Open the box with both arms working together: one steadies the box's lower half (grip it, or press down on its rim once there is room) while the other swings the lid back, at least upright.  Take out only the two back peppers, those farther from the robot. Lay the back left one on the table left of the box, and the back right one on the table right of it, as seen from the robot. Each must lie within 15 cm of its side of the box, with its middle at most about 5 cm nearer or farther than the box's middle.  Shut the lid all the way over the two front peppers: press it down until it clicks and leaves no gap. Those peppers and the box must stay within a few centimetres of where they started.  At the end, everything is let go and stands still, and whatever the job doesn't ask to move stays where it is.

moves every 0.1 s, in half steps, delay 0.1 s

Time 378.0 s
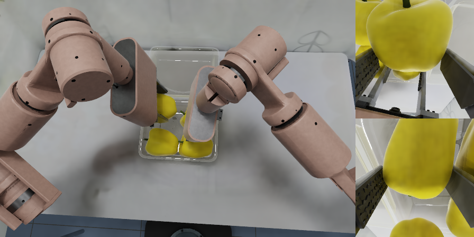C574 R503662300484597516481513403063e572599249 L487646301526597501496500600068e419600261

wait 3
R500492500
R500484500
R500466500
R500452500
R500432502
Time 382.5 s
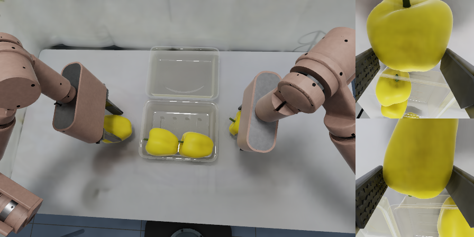C574 R536659293496599515482514403063e592608247 L455659292525596489497512599068e402617253

R506520498 L494520500
R504514500 L498514500
R502506500500500500517 L500506500498500500514
R500502500500500500517 L500502498498500500514
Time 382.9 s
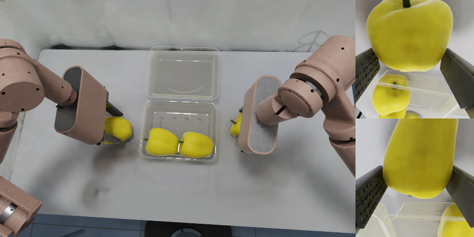C574 R537662293496599515482514403074e593609246 L454662292525596489496512599076e401619252

R500500500500498500506 L500500500500500500505
hold
hold
hold
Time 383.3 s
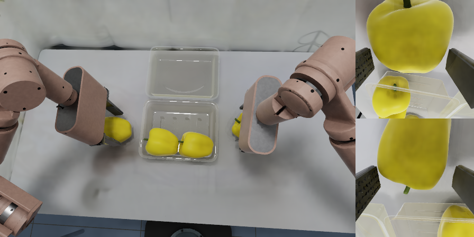C574 R537662293496599515482514403079e593609246 L454662291525596489496513599081e401618252

R500474500 L500474500
R500446500 L500446500
R498444502500500500495 L518444503507506488495e516492505
R498452502500500500495 L538452504515510477495e510508491
R498454502500500500493 L544456502515510475493
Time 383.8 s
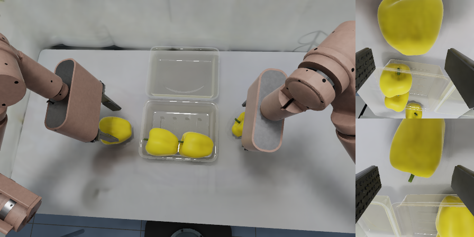C574 R538654293497599514483513402077e592605248 L456652292530595492499509600078e402617253

R498456502500500500493 L542458504515512475493
R498474500500500500493 L524476503509506485493
R500492500502500500493 L506494500502500498493
R500498500500500500493 L500500498500500500493
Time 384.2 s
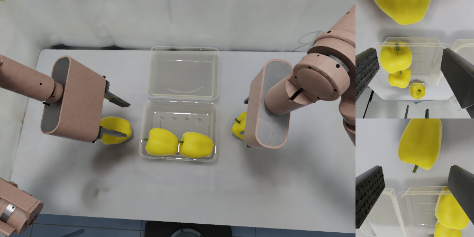C574 R537646293497599515483514403067e591601251 L463646293542591497506500600067e402618252

R500500500500500500493 L500500500500500500493
R500500500500500502493 L500500500500500500493
R500500500500500502493 L500500500500500500493
R500500500500500500493 L500500500500500500493
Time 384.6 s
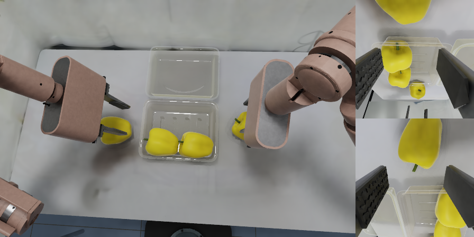C574 R537646293496599515483514402058e591601250 L463646293542591497506500600057e402618252

R500500500500500500493 L500500500500500500493
R500500500500500500493 L500500500500500500493
R500500500500500500493 L500500500500500500493
R500500500500500500493 L500500500500500500493
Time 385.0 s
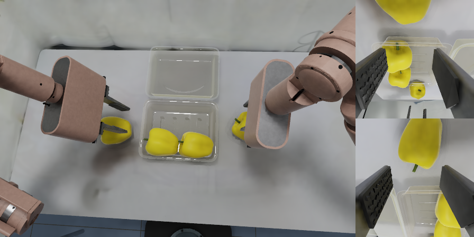C574 R537646293496599515483514402050e591601250 L463646293542591497506500600048e402618252

R500500500500500500493 L500500500500500500493
R500500500500500500493 L498500500500500500493
R500500500500500500493 L500500500500500500493
R500500500500500500493 L500500500500500500493
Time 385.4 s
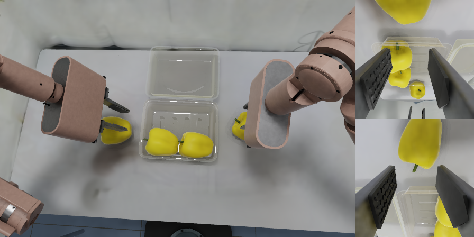C574 R537646293496599515483514402041e591601250 L463646293542591497506500600038e402618252

R500500500500500500493 L500500500500500500493
R500500500500500500493 L500500500500500500493
R500500500500500500493 L500500500500500500493
R500500500500500500493 L500500500500500500493
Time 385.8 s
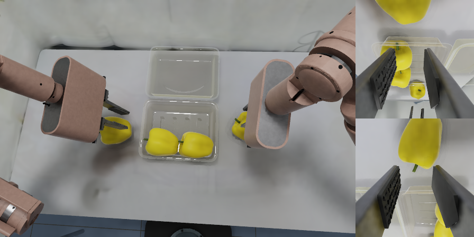C574 R537646293496599515483514402032e591601250 L463646293542591497506500600028e402618252

R500500500500500500493 L500500500500500500493
R500500500500500500493 L500500500500500500493
R500500500500500500493 L500500500500500500493
R500500500500500500493 L500500500500500500493
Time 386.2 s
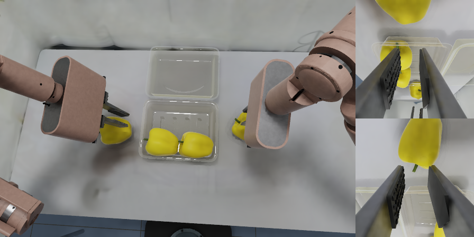C574 R537646293496599515483514402022e591601250 L463646293542591497506500600017e402618252

R500500500500500500493 L500500500500500500493
R500500500500500500493 L500500500500500500494
R500500500500500500493 L500500500500500500495
R500500500500500500494 L500500500500500500495
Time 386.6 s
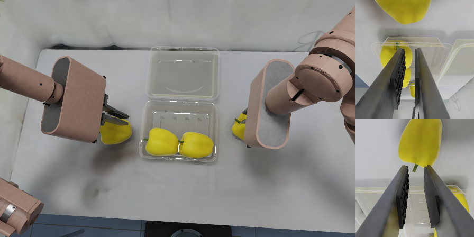C574 R537646293496599515483514402013e591601250 L463646293542591497506500600006e402618252

R500500500500500500495 L500500500500500500495
R500500500500500500495
R500500500500500500495
hold
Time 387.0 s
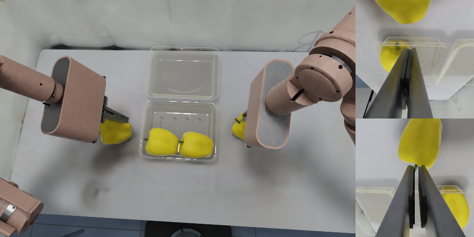C574 R537646293496599515483514402002e591601250 L463646293542591497506500600000e402618252

hold
hold
R496500504500500502500e498500500
R489500517496498508500e496504498
R480500531495498518500e492508496
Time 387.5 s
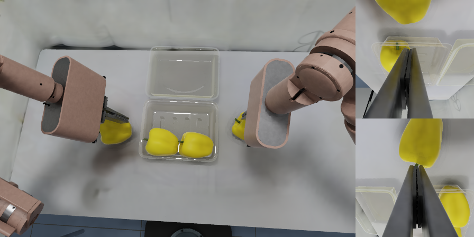C574 R536646295494599514484512402000e590602250 L463646293542591497506500600000e402618252

R474502545493500526500e492512494
R475506557494498532500e488514495
R478508565494498536500e488516493
R484514569496502538500e488516493
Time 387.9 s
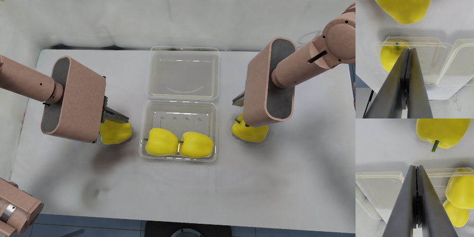C574 R532647305474596510484506401000e589604249 L463646293542591497506500600000e402618252

R492522571498504540500e488518493
R500530568500504540500e490518493
R505538562500506536500e490516493
R509542552502508532500e492514492
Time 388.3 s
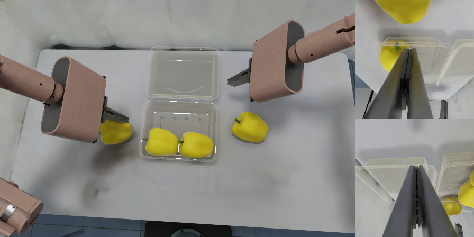C574 R530652320448585510483501401000e587608248 L463646293542591497506500600000e402618252

R510540540504508528500e496516492
R510538530503506524500e496512494
R507530522501506518500e496506496
R505518512501504510500e498504498
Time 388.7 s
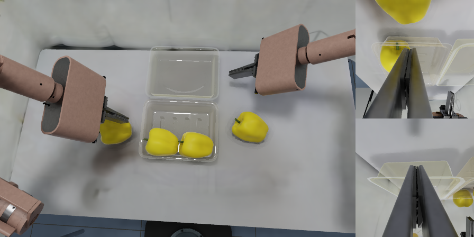C574 R533660329432572515478500402000e585610247 L463646293542591497506500600000e402618252

R500508504e500504498
R500502500
hold
hold
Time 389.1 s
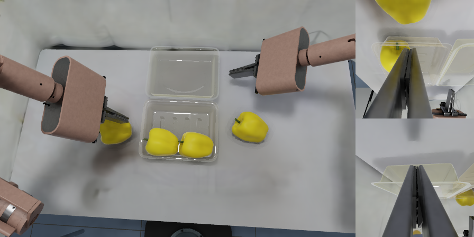C574 R533661329431571516478500402000e585610247 L463646293542591497506500600000e402619251

hold
R496504500 L504510498
R494510502 L508518498
R496512502 L508522496
R494512502 L508524496
R494512504 L508524496
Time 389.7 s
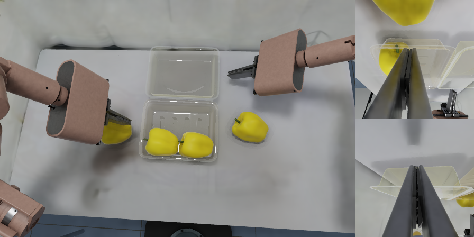C574 R532663329431571516478500402000e585610247 L464649292542591498506500600000e402620250

R494512502 L508522496
R494510502 L510522495
R494512502 L510524495e488508493
R492510504 L508524496e486508493
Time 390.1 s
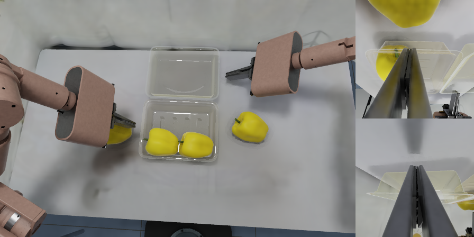C574 R531666330431571516478500402000e585610247 L467654291542591498506500600000e403623248

R490506505 L506524496
R490504503 L506524496
R488502501 L508524498
R486500501 L508524498
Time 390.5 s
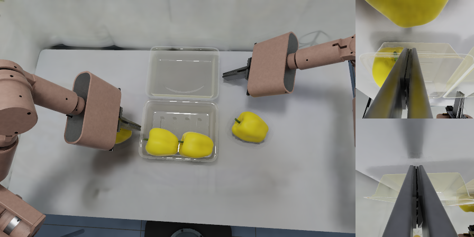C574 R529667330431571516478500402000e584609247 L468658291542591497506500600000e402624246

R484500501 L508524498
R486500501 L506516498
R486500501 L504510500e488500501
R492494500 L502506500e486498503
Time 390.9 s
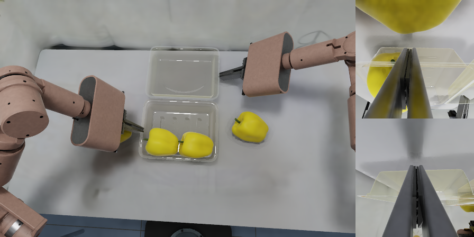C574 R525668331431571516478500402000e582609247 L470663290543590497506500600000e401626245

R498490500
R500482500
R500474500
R500472500
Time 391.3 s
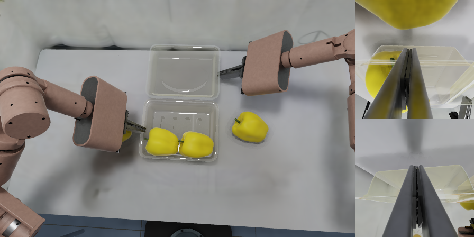C574 R525664331431571516478500402000e582608248 L470663290543590497506500600000e400626245

R500484500
R498484498
R498476492
R500472492
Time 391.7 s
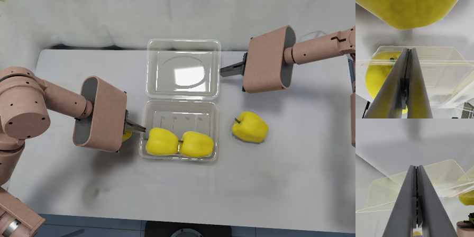C574 R525659330432571516478500403000e581608247 L470663290543590497506500600000e400626245

R500476492
R497478488
R497478484
R497478484
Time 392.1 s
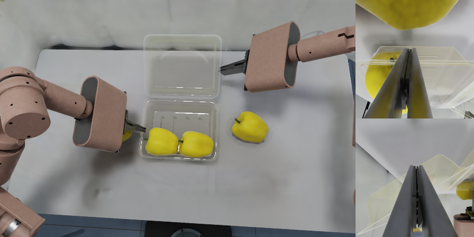C574 R525654328432571516478501403000e580610246 L470663290543590497506500600000e400625245

R497480484
R497482480 Le490496505
R499484478 Le490496505
R499486476
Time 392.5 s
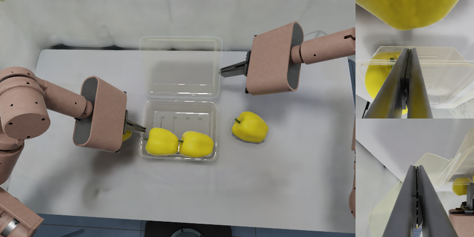C574 R525650325432571516478501403000e580612245 L470663290543590497506500600000e400625246

R497486476
R497488476
R497488474e507516490
R497490474e509516487
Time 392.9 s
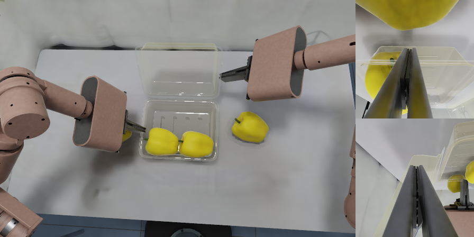C574 R523646319431571516478500403000e579616242 L470663290543590497506500600000e399625246

R499494480
R499496480
R499496474
R498498472
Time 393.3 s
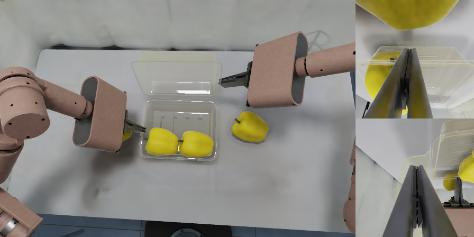C574 R524645314432571516478501403000e580619239 L470663290543590497506500600000e399625246

R499500480
R497502480
R497502474
R496504470
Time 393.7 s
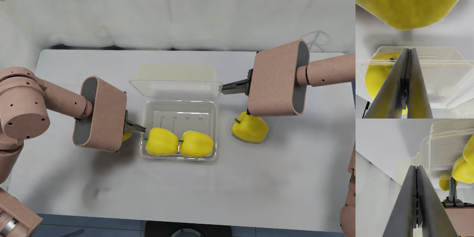C574 R523645310432571516478501403000e579622236 L470663290543590497506500600000e399625246

R499502480
R499504480
R497506476
R496510472e511518481
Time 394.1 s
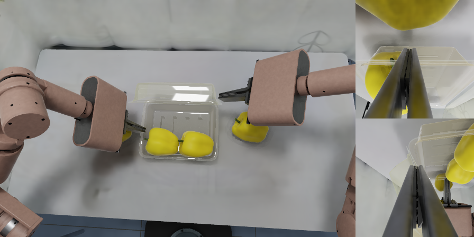C574 R523646305432571516478501403000e579625233 L470663290543590497506500600000e399625246

R498512472e511518481 L494490504
R501514474 L488482507
R499512476 L486482507
R499514478 L486480509
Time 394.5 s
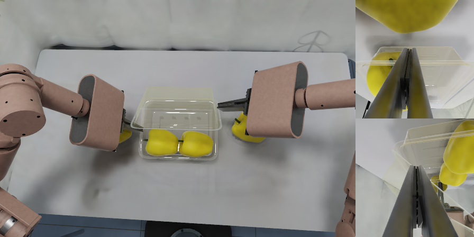C574 R522648300431571516478501403000e580629229 L468661291542591497506500600000e398624247

R499516478 L487476511
R497514478 L486478509
R497516480 L490476509
R499518480 L495474510
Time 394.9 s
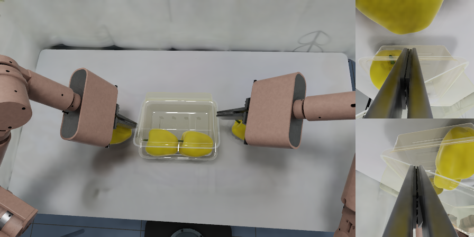C574 R522651295431571516478500402000e580632225 L466656293542591497506501600000e397621249

R499518482 L497476510
R513488487498490492500 L499466520
R528460490497480484500e531458560 L502452532
R532446498499478482540e532444572 L504444538
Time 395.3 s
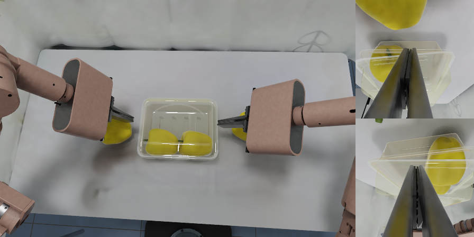C574 R524649292434575510485500401000e581630227 L464650297542591497506501600000e398616254

R534446498499476480540 L504444538
R520466501499486488540 L503466524
R506488504502498498540 L502488508
R500500500500500500526
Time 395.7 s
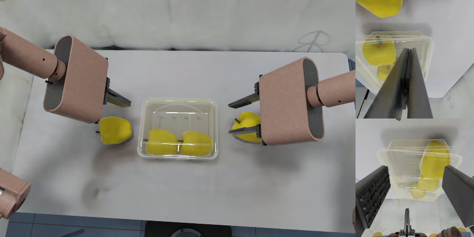C574 R528642291440580503495500400075e585622237 L465642302542591498505500600000e399610258

R500502500500500500507
hold
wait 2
L529508478500498502500e526512491
L596516431e580536470
